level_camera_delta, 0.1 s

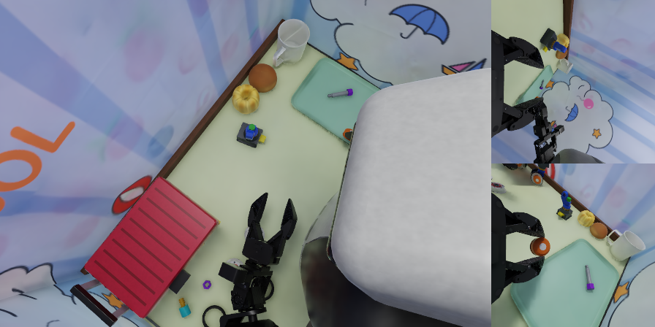R 308 777 251, -64 71 29, 77 56 31, 41. L 82 722 62, 29 -5 95, 81 -52 -28, 63. Camera 871, 0 98 21, 100 0 0

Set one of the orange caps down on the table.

R481493485490501505487 L504502484506503492501
